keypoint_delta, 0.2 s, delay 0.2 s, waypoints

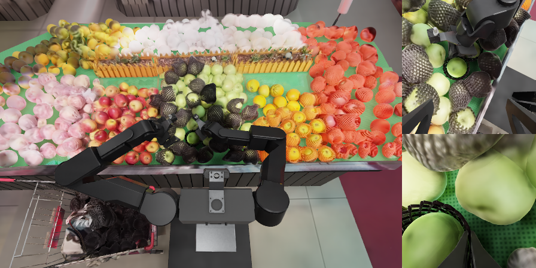R -32 1108 584, -48 80 35, 66 7 75, 3. L -133 879 455, 56 77 31, 48 0 -88, 79. Camera 1121, -1 89 46, 100 1 0

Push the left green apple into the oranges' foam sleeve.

R502504501503500501497500495 L499501499503499499498498506
